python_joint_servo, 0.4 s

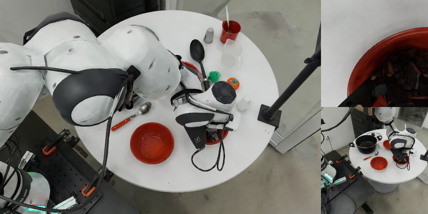R joints -19 53 -7 -101 19 155 -17, 569 -274 22, 4 4 -100, 39 92 5, 26. Camera 181 -385 950, 35 30 -89, 65 -76 0
arm.servo_j([-0.328, 0.929, -0.119, -1.771, 0.337, 2.702, -0.290])
arm.gripper.move(0.026)

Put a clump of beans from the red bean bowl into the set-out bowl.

arm.servo_j([-0.315, 0.818, -0.134, -1.848, 0.314, 2.662, -0.324])
arm.gripper.move(0.000)
